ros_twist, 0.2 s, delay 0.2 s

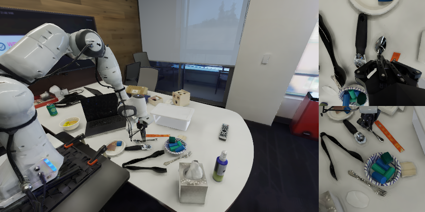R 498 -127 19, -2 -2 -100, 77 64 -2, 9. Camera -64 -622 671, 75 47 -46, 51 -86 -4

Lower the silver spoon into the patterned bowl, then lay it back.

twist: {linear: {x: 0.004, y: 0.000, z: 0.002}, angular: {x: 0.01, y: -0.01, z: 0.00}}
gripper: {position: 0.000}
